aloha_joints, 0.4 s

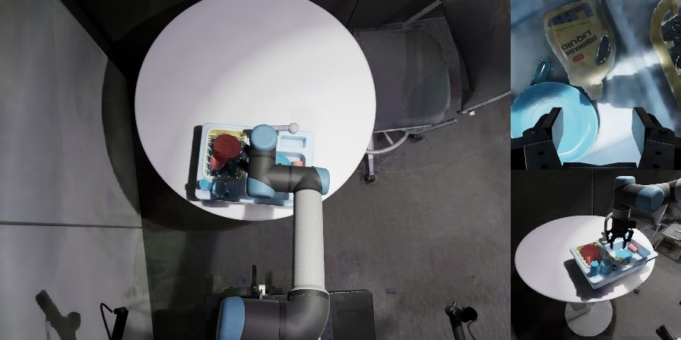R joints -187 -63 88 -110 -90 -153, 637 54 124, -9 0 -100, 55 83 -5, 51. Camera 413 88 1475, 15 -1 -99, -5 -100 0
[-3.264, -1.098, 1.541, -1.927, -1.579, -2.678, 0.60]

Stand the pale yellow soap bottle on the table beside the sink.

[-3.258, -1.083, 1.542, -1.934, -1.591, -2.794, 0.60]
